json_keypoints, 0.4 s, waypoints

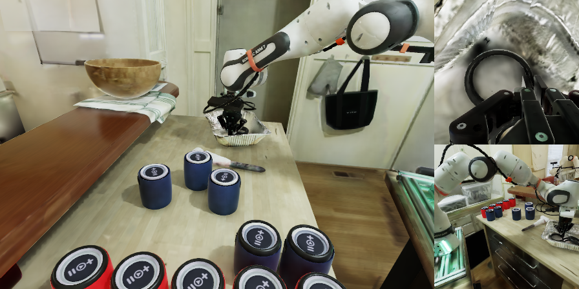R 715 -226 19, -3 4 -100, 100 -6 -3, 6. Camera 372 624 440, 38 -80 -45, -89 -45 4
{"arm": {"points": [717.9, -230.5, 138.4, 701.6, -225.3, 18.9, 727.5, -226.8, 18.1]}}

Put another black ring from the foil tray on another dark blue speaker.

{"arm": {"points": [692.7, -222.6, 244.7, 679.6, -217.8, 125.1, 699.5, -219.0, 124.6]}}
